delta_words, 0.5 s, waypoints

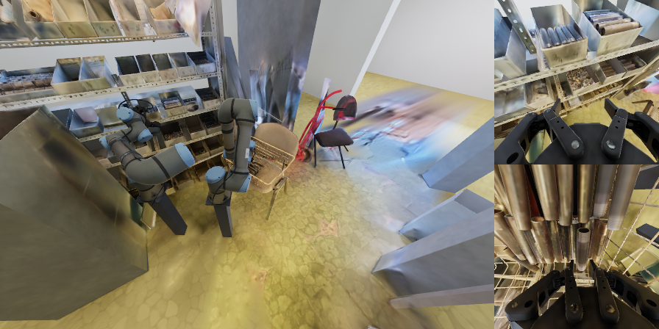R -82 997 1026, -36 90 23, -62 -5 -78, 34. L -696 590 988, -12 69 72, 99 0 16, 88. Camera 1065, 0 70 71, 100 0 0

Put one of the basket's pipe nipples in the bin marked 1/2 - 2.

R right 1 down 12 near 2 tipaway 2 tipright 2
